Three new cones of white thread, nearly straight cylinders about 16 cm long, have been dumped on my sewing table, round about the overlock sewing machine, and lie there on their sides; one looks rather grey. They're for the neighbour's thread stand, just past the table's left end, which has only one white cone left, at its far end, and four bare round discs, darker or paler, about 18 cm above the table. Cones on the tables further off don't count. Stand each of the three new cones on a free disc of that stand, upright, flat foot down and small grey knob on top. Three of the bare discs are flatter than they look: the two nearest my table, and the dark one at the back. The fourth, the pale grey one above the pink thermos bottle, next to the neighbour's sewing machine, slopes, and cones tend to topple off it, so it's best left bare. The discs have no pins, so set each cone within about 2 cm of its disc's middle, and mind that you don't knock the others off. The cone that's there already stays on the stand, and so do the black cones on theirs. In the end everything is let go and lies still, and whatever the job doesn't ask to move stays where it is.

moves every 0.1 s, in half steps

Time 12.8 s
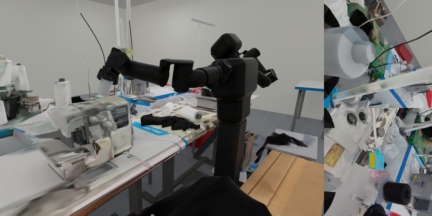C515 R645530682421560511513499599094e711543616 L420534521465540585592533522066e523519440

L463530528506490467490
L475526521503492475490
L486516510502496487490
L492506501
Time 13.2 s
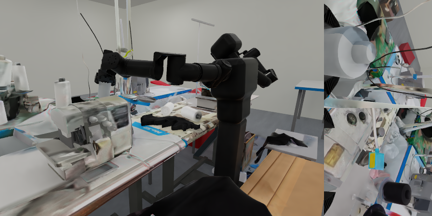C515 R645530682421560511513499599094e711543616 L416538525468543584595518527066e517514446

L496502495
hold
hold
hold
hold
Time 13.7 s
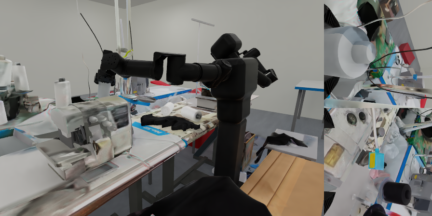C515 R645530682421560511513499599094e711543616 L415538525468543584595518527066e517514446

hold
L500508500
L500516500
L500520500
L500518500
